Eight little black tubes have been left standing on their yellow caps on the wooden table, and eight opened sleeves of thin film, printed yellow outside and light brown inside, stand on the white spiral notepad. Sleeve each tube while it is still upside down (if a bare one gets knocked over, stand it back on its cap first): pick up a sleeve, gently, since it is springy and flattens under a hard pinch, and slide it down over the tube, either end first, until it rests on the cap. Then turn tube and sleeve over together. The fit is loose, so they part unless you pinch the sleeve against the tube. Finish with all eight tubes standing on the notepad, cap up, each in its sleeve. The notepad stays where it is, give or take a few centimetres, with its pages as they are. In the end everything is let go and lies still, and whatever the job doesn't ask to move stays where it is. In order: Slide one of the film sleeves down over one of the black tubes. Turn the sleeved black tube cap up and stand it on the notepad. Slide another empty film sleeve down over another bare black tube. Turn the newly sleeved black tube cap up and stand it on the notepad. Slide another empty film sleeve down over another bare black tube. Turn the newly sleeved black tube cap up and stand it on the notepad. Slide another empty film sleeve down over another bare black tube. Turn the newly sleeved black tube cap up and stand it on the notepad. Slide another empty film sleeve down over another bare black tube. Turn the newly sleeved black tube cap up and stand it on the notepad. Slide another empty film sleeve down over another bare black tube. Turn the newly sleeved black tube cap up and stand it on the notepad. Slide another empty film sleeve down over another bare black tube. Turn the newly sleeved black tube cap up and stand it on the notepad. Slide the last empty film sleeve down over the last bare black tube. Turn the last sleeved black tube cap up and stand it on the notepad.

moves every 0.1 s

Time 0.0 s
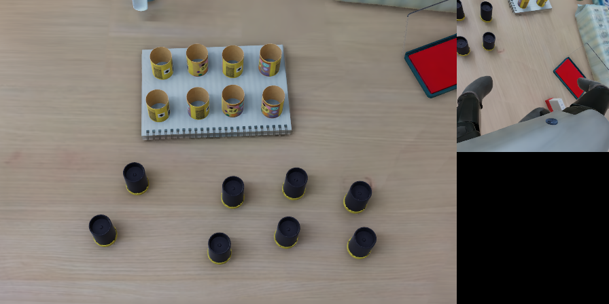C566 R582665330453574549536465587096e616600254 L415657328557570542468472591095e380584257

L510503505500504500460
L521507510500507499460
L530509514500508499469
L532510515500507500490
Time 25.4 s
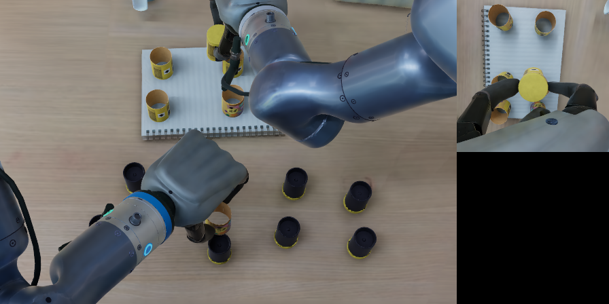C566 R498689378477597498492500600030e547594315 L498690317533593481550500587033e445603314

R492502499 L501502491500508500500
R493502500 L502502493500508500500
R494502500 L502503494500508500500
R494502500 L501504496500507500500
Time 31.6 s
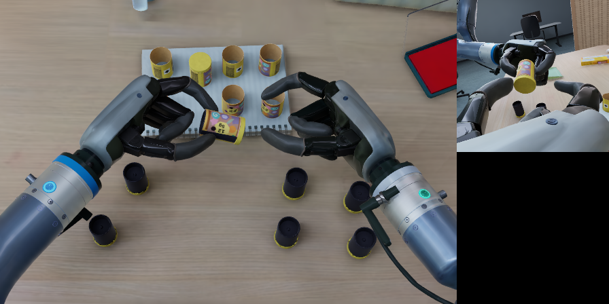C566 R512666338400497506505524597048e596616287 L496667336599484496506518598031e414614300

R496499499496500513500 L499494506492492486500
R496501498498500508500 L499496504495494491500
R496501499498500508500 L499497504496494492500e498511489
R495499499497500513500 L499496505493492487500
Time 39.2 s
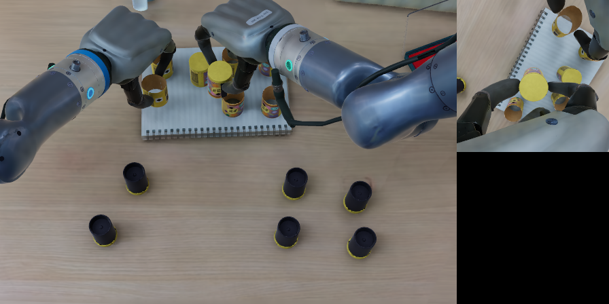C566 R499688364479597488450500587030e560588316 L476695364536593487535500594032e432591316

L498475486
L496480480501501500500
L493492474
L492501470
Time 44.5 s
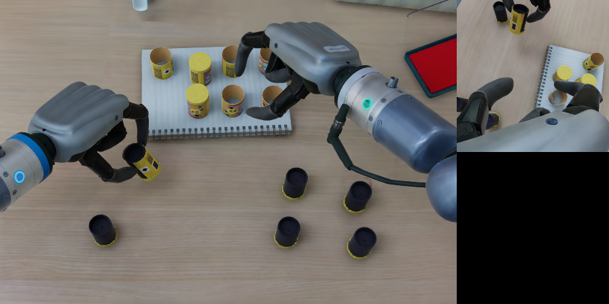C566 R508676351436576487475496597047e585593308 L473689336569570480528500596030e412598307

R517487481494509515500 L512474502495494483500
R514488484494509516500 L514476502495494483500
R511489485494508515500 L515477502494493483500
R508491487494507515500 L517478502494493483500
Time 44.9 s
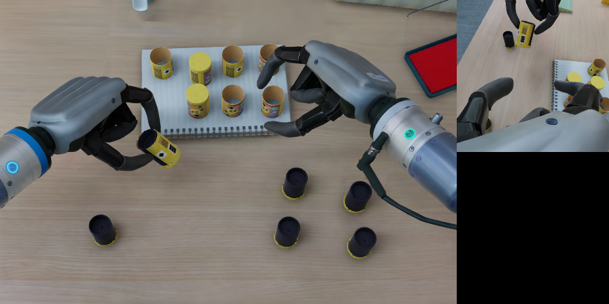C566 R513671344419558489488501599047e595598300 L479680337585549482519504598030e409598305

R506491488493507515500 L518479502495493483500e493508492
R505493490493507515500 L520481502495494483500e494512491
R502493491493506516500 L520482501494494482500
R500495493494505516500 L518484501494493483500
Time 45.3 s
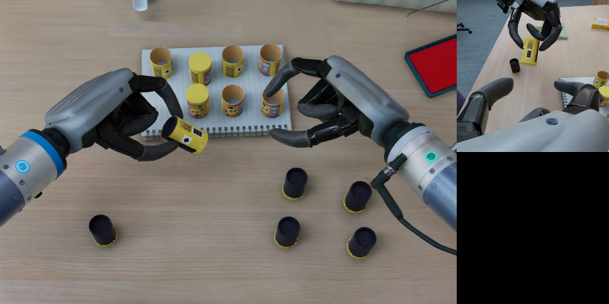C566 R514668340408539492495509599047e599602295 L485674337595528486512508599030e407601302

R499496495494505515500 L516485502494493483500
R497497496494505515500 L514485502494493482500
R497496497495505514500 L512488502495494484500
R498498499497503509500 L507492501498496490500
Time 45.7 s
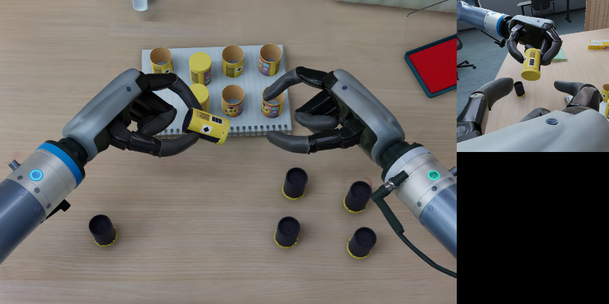C566 R513667338401516496499518598047e599609290 L492669337600502494505516599030e408608299

R498498500497503509500 L506493502498496490500
R497498500496503511500 L506492502496495488500
R497499499496503510500 L506493501497496489500
R496499499497503511500 L505494502497495488500
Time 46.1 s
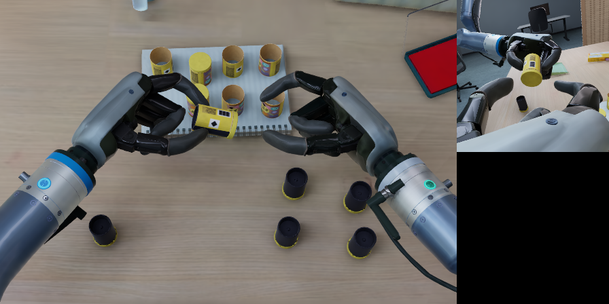C566 R512666338400500500500523597048e598613288 L494667337599487500502520598030e409613296

R496498500496504513500 L505494502496494487500
R497499500497503510500 L504495500496496490500
R496499500497503511500 L502496501496495488500
R495498500496504515500 L502496502495494484500
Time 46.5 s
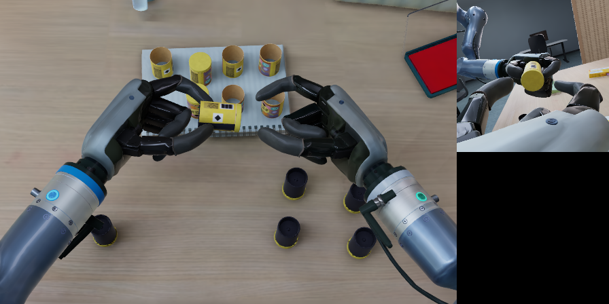C566 R511665338401485504500528596048e596618285 L495666337596472508500526596030e411618293

R496500500498502510500 L502498500497496490500
L500498501
L499497502
L499498502
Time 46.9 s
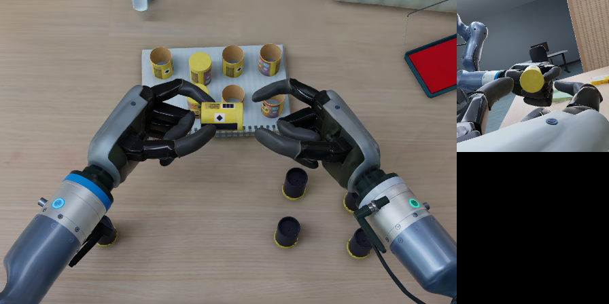C566 R510666338403477506499530595048e594621284 L496666337593464512499529596030e412622291

L499498501
hold
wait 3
R494500501500500498500
R487500501500501497500
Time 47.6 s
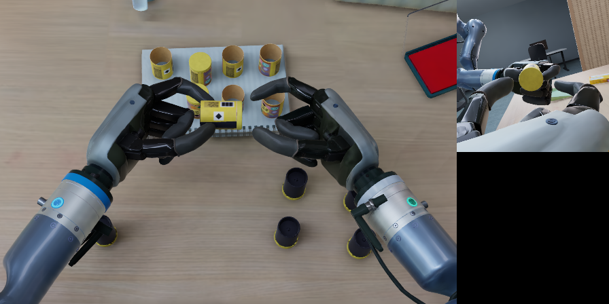C566 R509666338403479506500529596048e594621284 L496665337593464512499529596030e412622291

R483499500
R483500499
R488500500
R492500500
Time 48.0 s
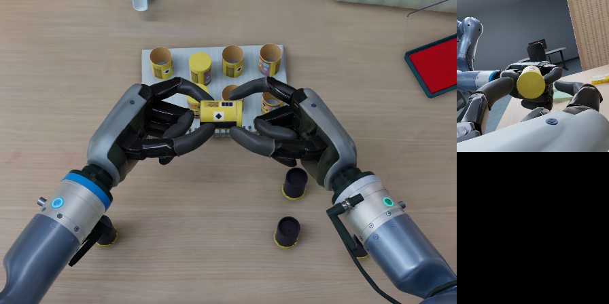C566 R503665338402479507501529596048e591624285 L496665337593464512499529596030e412622291

R497500500499500500475
R498500499499499500475
R500500500500499500488
R501501501
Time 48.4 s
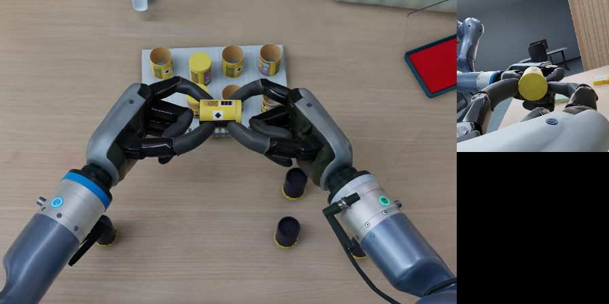C566 R502665338402479506500530595030e590624285 L495665337593464512498529596030e412622291

R501502501 L501500500500500500526
R501502501 L501500500500500500526
L500500500500500500514
hold
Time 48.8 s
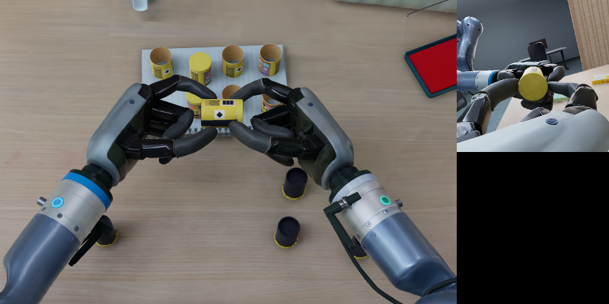C566 R502665338402479507500530595030e590623285 L496665337593464512499529596044e412621291

R507500499 L496500500
R514499499 L493501500
R508508512502499493500 L491507509502500506500
R495515524503497487500 L490513519503500512500
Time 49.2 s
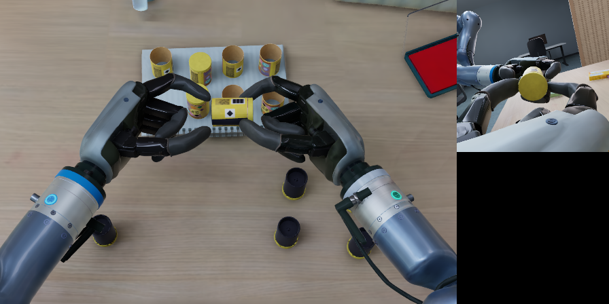C566 R504668341401485505501529596030e591622287 L493667339594469511498527596044e411620292

R492511522503497490500 L492510518502500509500
R493510521503498490500 L492512520502500509500
R492514523503497487500 L490517526503500511500
R492511520502497489500 L489515525503500510500
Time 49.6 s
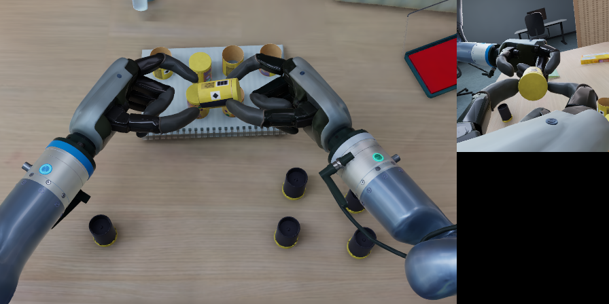C566 R501673350400501501501525597030e587619294 L490672348598482510494522597044e412617295

R493511521503497488500 L490515524503500511500
R492514524503497486500 L489517527503501512500
R494509519503498490500 L491512522503500509500
R494509517503497489500 L491513522503500510500
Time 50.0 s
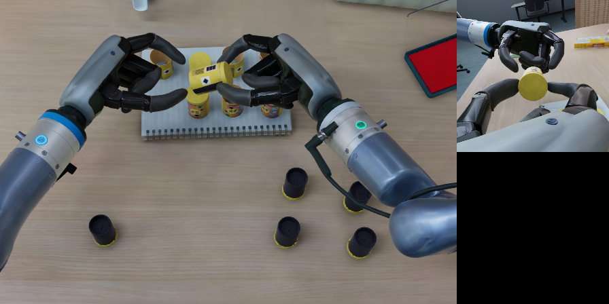C566 R499677357401516498501521598030e583616299 L486677356599495509492517598044e414615298

R493513520503496485500 L490517525503501513500
R494506515502498491500 L492511519502500509500
R496505513503498490500 L493510518503501510500
R495509514504496485500 L491515523504502513500
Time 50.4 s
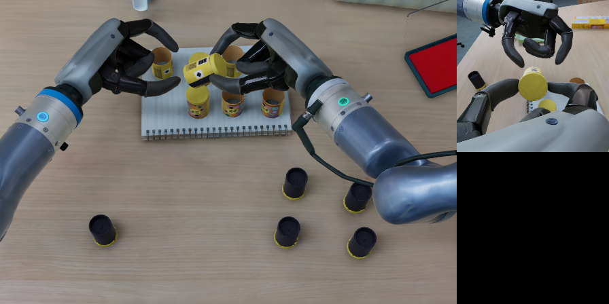C566 R496681363407537494500516599030e578612304 L483683366599512507492511599044e417614301

R494507516504496484500 L489515526504502515500
R495506515504496484500 L491516522503502516500
R495505512504496483500 L493514519503502515500
R496505511504496483500 L493512517503502515500
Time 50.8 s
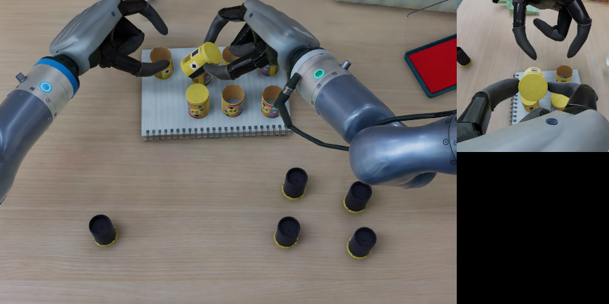C566 R495684369420559492497510599030e571606310 L479688375594533505493503600044e421612304

R496504508503496484500 L495512512502503515500
R497504507504496483500 L495510511502503515500
R497502506504496483500 L495510509502503516500
R496502505504496483500 L497509507501503515500
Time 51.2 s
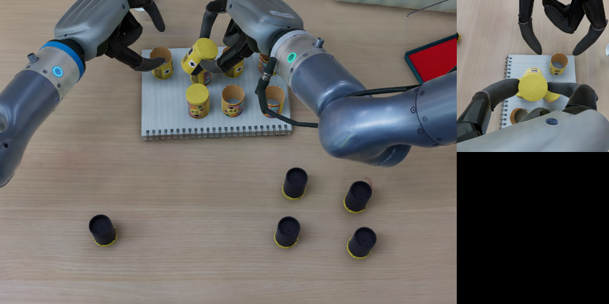C566 R494686371435576491493506600030e563600314 L478692378586552503498499600044e424610307

R497501505504496483500 L498508505500503515500
R497501505504496484500 L498507504501502515500
R498502505504496484500 L499506504500502514500
R498502506504496483500 L499506502500502514500
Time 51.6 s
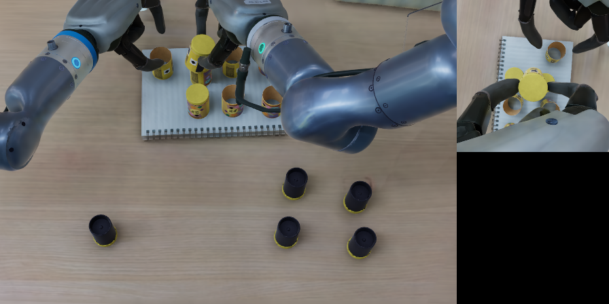C566 R493687374459591493487502599030e551593316 L477695380570571500503497600044e428605311

R497502505504496483500 L499504503500502515500
R496502504505496483500 L499505502499502515500
R497502502503497490500 L499505502499502515500e514490507
R498500500 L499506500500501515500e516492506
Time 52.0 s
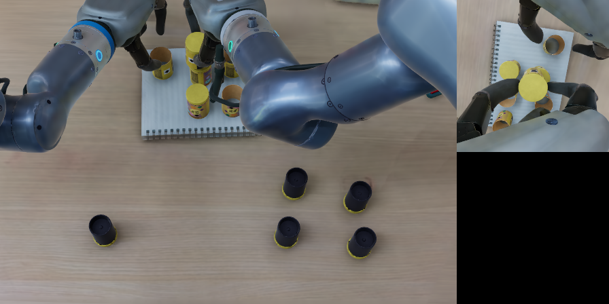C566 R492687375476597496483500599030e542590315 L477697381554584498508498600044e433601314

L501505500499500514500
L501505500499501515500
L500503500500500508500
hold
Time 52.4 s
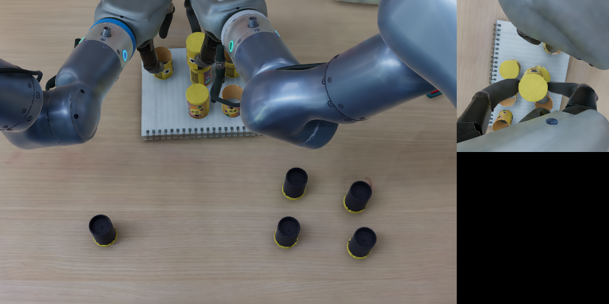C566 R492688375477597496483500599030e542590315 L477699381538593497509500600044e441598315

L498500501
hold
hold
hold
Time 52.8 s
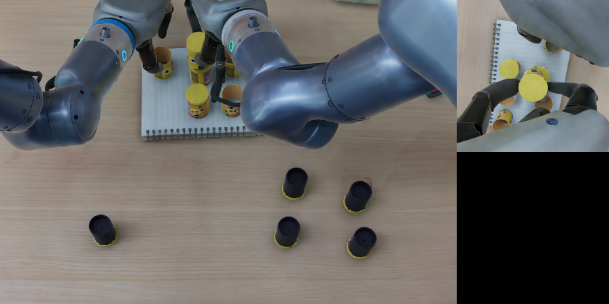C566 R492688375477597496483500599030e542590315 L477699381538593497509500600045e442599315

hold
L501506501
L502511501
L502514498
L501514498
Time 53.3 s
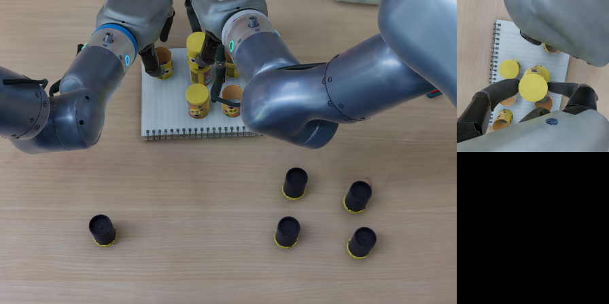C566 R492688375477597496483500599030e542590315 L477703381538592498508499600045e443602314

L500510499
L501506498
L501502499499501500482
L500502499499501500482
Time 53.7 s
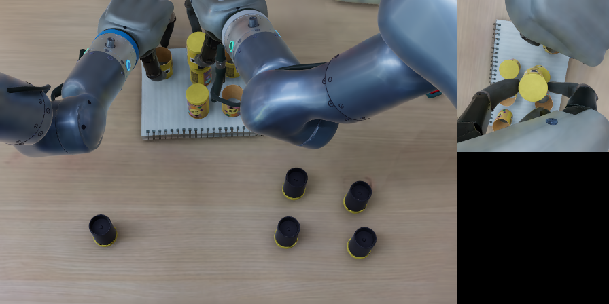C566 R492688375477597496483500599030e542590315 L478705381538592497509500600043e443604313

L500501500500500500491
hold
L500496500
L500491500
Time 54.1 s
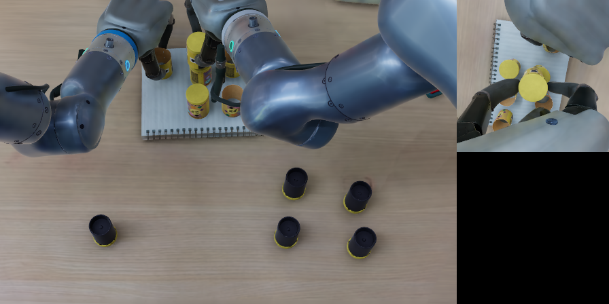C566 R492688375477597496483500599030e542590315 L477704381538592496509500600033e442603314

L501477501
L501467501
L501474504
L498479492
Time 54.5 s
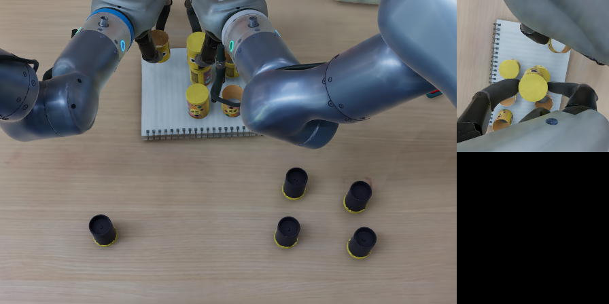C566 R492688375477597496483500599030e542590315 L477694380538592497509500600032e441593317

L496479478500501500500
L495478481
L493488478
L492497470
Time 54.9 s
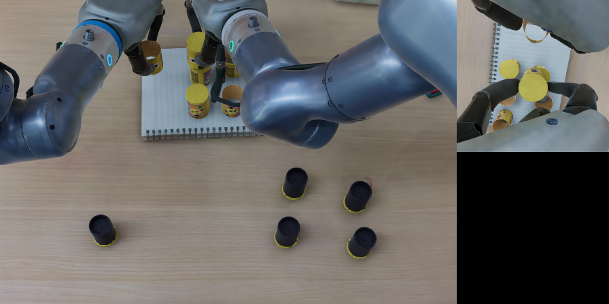C566 R492688375477597496483500599030e542590315 L475688373538592497509499600032e437587317

L490501468500501501500
L490499470
L490499468
L492500472e486507497
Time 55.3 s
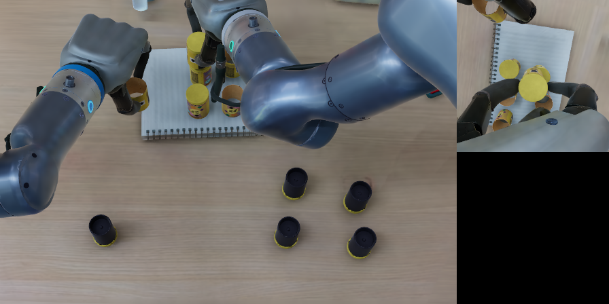C566 R492688375477597496483500599030e542590315 L471689359537593496510500600032e434588317

L492501472500501500500e485509496
L493500469
L494501475
L493500475500501500500
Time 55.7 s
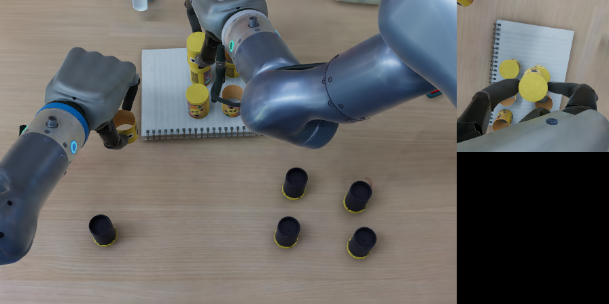C566 R492688375477597496483500599030e542590315 L468689346537593496511500599032e429592315

L492499470
L494501477
L495500480
L493500476501501500500
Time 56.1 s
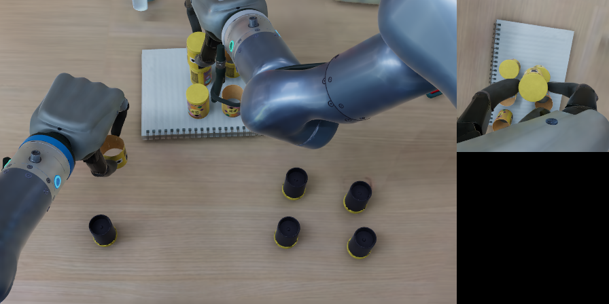C566 R492688375477597496483500599030e542590315 L465689337537593496512500599032e427597313

L493502471
L494500476500502500500
R495502500 L496500480
R490504500 L496500482
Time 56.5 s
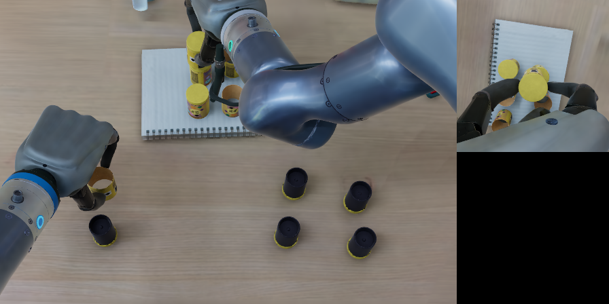C566 R491688375477597496483500599030e541590315 L462689327537593495514500599032e424602311

R487504499 L497500485e492511493
R488504499 L497501487500501499500e492510493
R490503499 L498502489
R490503499 L498502490
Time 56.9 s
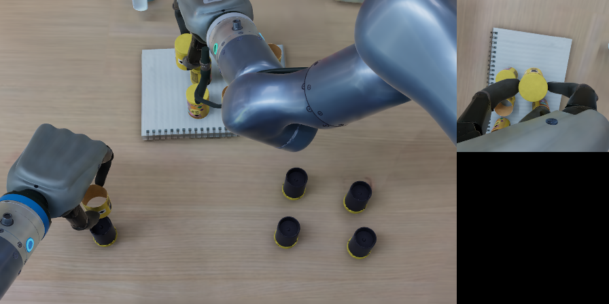C566 R488689375477597496483500599030e538592314 L461690322538592494514500599032e422606308

R491502499 L498502493501501500500
R492502499 L498503494
R493502499 L499504495
R493502499 L500504496500501500500
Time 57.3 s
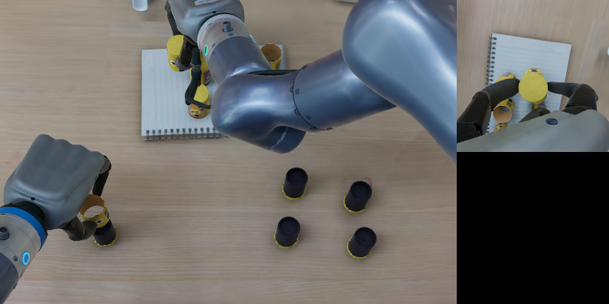C566 R485690375477597496483500599030e536593313 L460691320537593494515500599032e422608307

R493502499 L500504497
R492502499 L500505497500502500500
R492502499 L500506497
R493502499 L500506498
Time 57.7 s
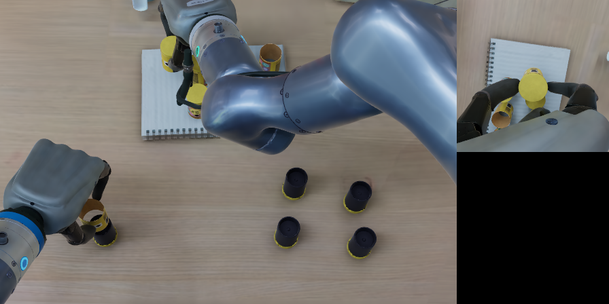C566 R483690375477597496483500599030e534594312 L460693319537593494517500599032e422609307

R495502499 L501504499
R497501499 L501501499
R498500499
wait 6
R500507500 L502502499
